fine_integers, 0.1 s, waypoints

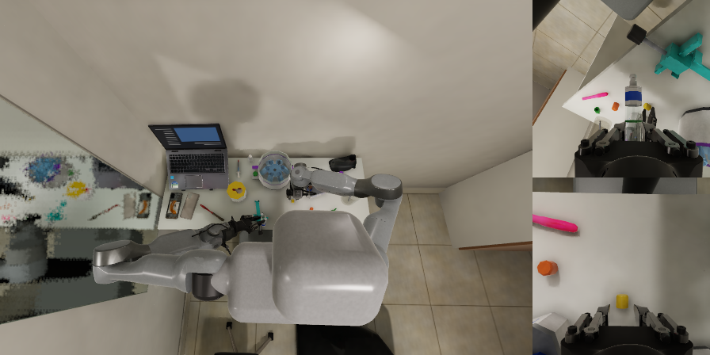R 386 -82 22, -8 1 -100, 0 100 1, 36. L 244 84 146, 35 -74 -57, 77 58 -28, 24. Camera 29 41 1296, 36 2 -93, 2 -100 -2
38628,-8248,2172,-38,-30641,-117,3571,24400,8398,14617,8738,21284,-8136,2389

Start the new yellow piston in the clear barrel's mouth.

38428,-8252,1572,30,-30565,6,0,29482,4504,14617,8733,22159,-11202,0
